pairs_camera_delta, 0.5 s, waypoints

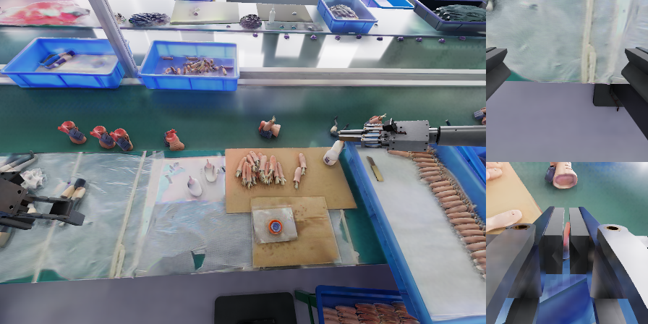R 334 -86 645, -79 -8 60, 45 -75 49, 4. L -370 122 392, -2 50 86, 100 -6 6, 82. Camera 563, 4 -53 -85

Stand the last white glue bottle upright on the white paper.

R: position x=+1 y=-42 z=-48 rotation rx=+0.7 ry=+0.0 rz=-0.3 grip=-4 | L: position x=+0 y=+0 z=+0
